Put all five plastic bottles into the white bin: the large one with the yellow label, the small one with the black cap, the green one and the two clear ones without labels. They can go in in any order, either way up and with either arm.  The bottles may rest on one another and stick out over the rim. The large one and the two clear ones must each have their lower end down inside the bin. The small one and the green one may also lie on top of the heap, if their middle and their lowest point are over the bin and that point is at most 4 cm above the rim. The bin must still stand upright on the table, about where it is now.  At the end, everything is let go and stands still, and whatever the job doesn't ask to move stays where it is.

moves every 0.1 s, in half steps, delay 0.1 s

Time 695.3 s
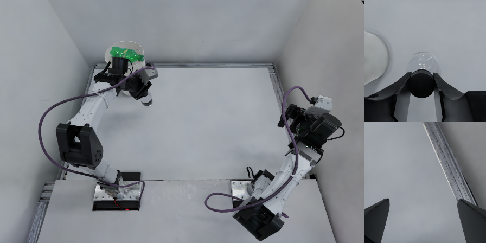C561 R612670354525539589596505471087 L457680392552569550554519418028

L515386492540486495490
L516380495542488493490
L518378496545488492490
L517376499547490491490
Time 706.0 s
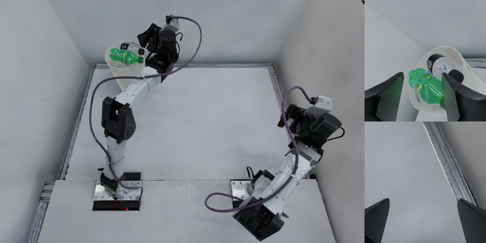C561 R612670354525539589596505471087 L456640434447501585564567538051

L523540508492504504500
L523534508495504503500
L520530509
L514524509
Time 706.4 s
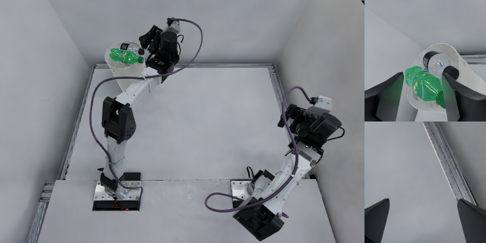C561 R612670354525539589596505471087 L458643434449504586564568535051

L508520509
L503516510
L500510506
hold
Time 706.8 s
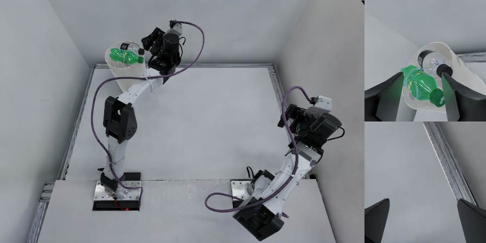C561 R612670354525539589596505471087 L460646435450505586564570533051

L496492499
L496490499
L496492499
L497494497
